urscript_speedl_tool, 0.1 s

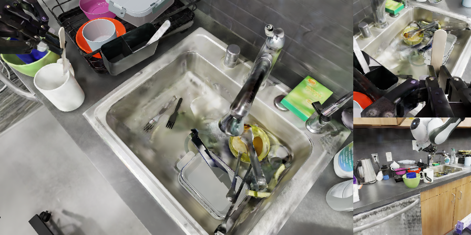R -227 320 316, 82 54 -19, -24 3 -97, 12. Camera 560, 0 89 45, 100 0 0

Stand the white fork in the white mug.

speedl(in_tool([-0.050, -0.007, -0.093, 0.13, 0.22, -0.14]), a=5)
rq_move(255)
